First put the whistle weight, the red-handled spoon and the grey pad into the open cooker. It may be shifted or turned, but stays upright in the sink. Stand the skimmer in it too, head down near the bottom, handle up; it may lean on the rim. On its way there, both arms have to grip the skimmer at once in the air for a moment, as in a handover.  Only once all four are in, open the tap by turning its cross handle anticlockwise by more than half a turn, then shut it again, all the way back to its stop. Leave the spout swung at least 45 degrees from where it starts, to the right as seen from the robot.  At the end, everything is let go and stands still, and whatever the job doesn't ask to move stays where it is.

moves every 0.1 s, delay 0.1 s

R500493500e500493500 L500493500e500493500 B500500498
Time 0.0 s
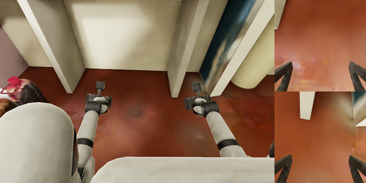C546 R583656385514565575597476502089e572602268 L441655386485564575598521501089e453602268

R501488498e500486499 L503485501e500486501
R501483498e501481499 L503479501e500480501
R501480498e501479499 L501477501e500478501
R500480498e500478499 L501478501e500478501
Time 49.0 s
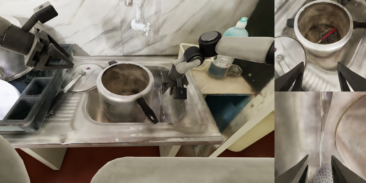C547 R535618351482598502402482498034e596535293 L454560334560571537552500414052e422504228

R490537501
R491531500
R492526498
R493524497
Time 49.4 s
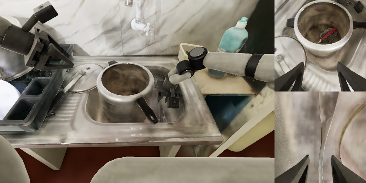C547 R532631352482598501402482498034e593544296 L454560334560571537552500414052e422504228

R495514497499500501466
R497504498499500501466
R499500499499500501481
R503501498499500499492
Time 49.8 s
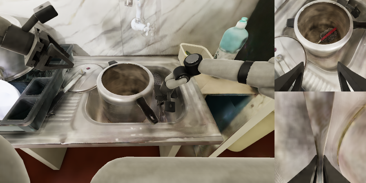C547 R529634352479598500402479498008e591547297 L454560334560571537552500414052e422504228

R503501498499500499493
R502501498499500499493
R501500498
hold
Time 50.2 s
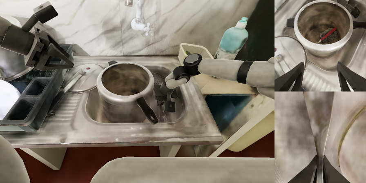C547 R530635352480598500402480498007e591547297 L454560334560571537552500414052e422504228

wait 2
R503488499
R505477500
R509458501
R510447501
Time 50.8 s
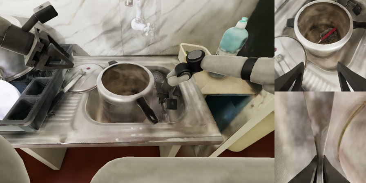C547 R532627352481598499402481499007e593542295 L454560334560571537552500414052e422504228

R511437501
R512435501
R505433497501501500493
R498433493
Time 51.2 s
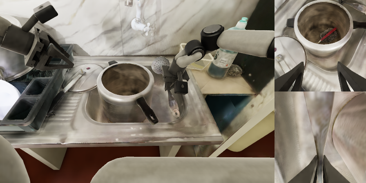C547 R536602351481598499402481500007e596527291 L454560334560571537552500414052e422504228

R487441488494511503493
R480450486488522506493
R480464488484529506493 L511493496499498492500
R481473488483530506493 L523487493498495485500
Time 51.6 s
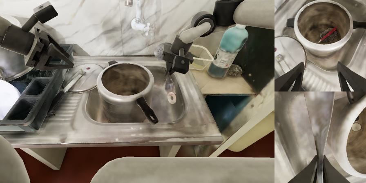C547 R528582345472595490407476529007e597516286 L456559333563569536552498415052e423504227

R481478488483530507493e507491489 L538481489498492478500
R480478488483529507493e507492489 L543473487498490473500
R481479490483529507493 L546472486497490471500
R481480491483530507493 L544472487498489471500
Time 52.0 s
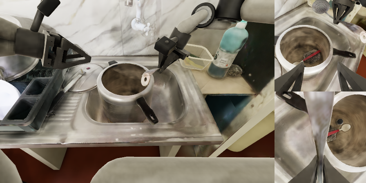C547 R521575341458589482428480567007e599512282 L471552329578547541556476421052e424504223

R481481491483530507493 L535477489499491478500
R482483491484529507493 L525483492499493484500
R486486494488523505493 L511490497500496492500
R490490495491517503493 L503497499
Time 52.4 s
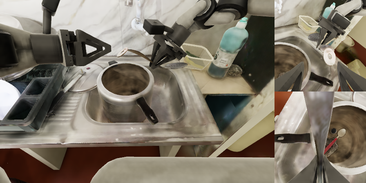C547 R514568338442579482463495593007e599508279 L485544324584525549555457428052e425504218

R495494498496509502493 L498497501
R499497499 L498498501
L499498501
L499498501
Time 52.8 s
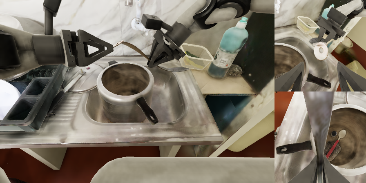C547 R512566337438577484474500597007e600507278 L485544324584524549554457428052e426504217

L499498501
hold
hold
hold
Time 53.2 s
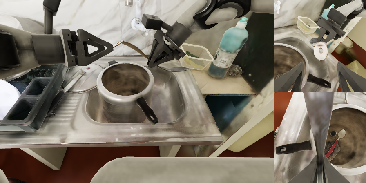C547 R512566337438577484475500597007e600507278 L485544324584524549555457428052e425505218

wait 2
L510500509
L521501519
L530504520
L531507517
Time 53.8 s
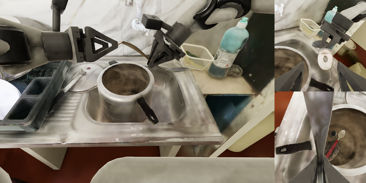C547 R512566337438577484475499597007e600507277 L491544330582524551557458429052e423505225

L528508515
L527507514
L517503508499501499460
L507501502499501499460
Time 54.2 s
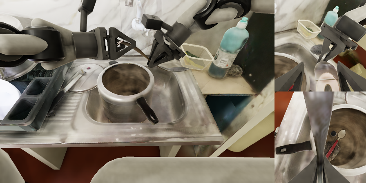C547 R512566337438577484475499597007e600507277 L499547335583524551556457429045e421506235

L501499500500500500462
L499499500500499500470
L499499501500499500470
L499500501500500500470
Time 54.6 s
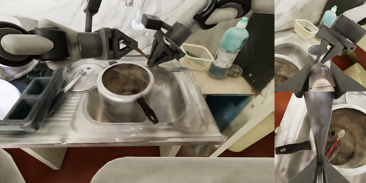C547 R512566337438577485475499597007e600507277 L501547335583524550555457428030e420507237

hold
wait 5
R500499500500500500529
R500499500500500500529
R500499500500500500522
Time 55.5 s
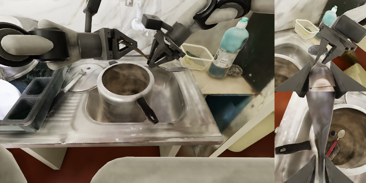C547 R512566337438577485475499597022e600507277 L500547336583524550555456429030e420507238

L504497497
L503497498
L502498498
L502498498
R509488502 L502498499
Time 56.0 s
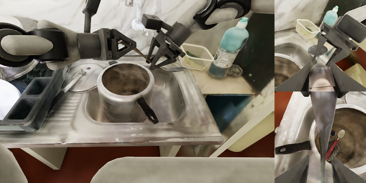C547 R512566337438577485475499597034e600507276 L500548336583524550555456429030e420507238

R519476505
R532467516496507506500
R540467525492514511500
R541483529488521516500
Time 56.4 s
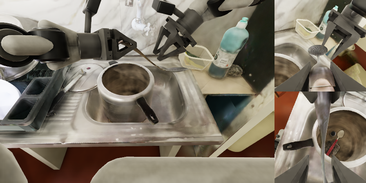C547 R520556340433573484479502598034e602506273 L500548336583524550555456429030e420507238

R534496527485524519500
R531502527484525520500 L487497497502499505490
R531501529484525520500 L475494495504499509490
R527500531484526520500 L457490493508499515490
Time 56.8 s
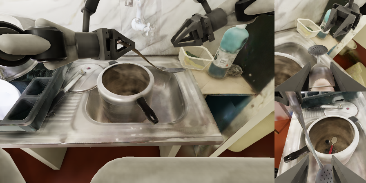C547 R533552351410544498510523597034e609511270 L496547334581528551558462428030e422506233

R523503532484526520500e511518500 L448488491510499518490
R511507533484524520508e508522506 L440488492510497519490
R503511535484524520508 L442488491510497519490
R489516537483524520514 L454489493508498515490
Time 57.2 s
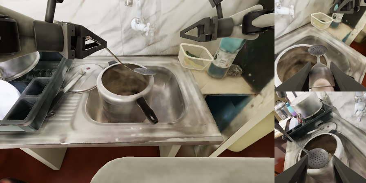C547 R539552364405521522530546583039e611518271 L478544331573539556565486425030e425504220

R478516540484523521510 L465491495506499511490
R472516540484522521514 L482496497503499505490e502506490
R471517539484522520510 L494498499e499506496
R476513531488517516510 L501498500
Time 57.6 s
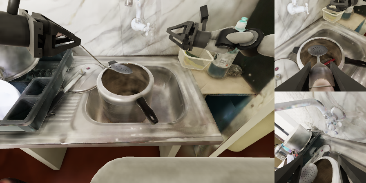C547 R531559383417500556536576554059e609530280 L465542329566544561568500427030e427505212

R480510522491512512506e492535516 L501497501
R490505512495507506500e497524508
R497506503497502502500
R502506499
